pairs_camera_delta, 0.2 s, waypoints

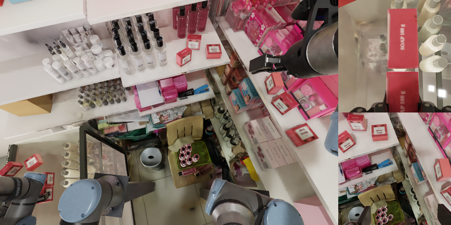R 272 -113 417, 7 -7 99, 100 5 -7, 88. L -662 439 818, -2 16 99, 97 -25 6, 33. Camera 937, -5 -41 -91

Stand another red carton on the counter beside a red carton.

L: position x=+0 y=+0 z=+2 rotation rx=+0.0 ry=+0.0 rz=+0.0 grip=+21
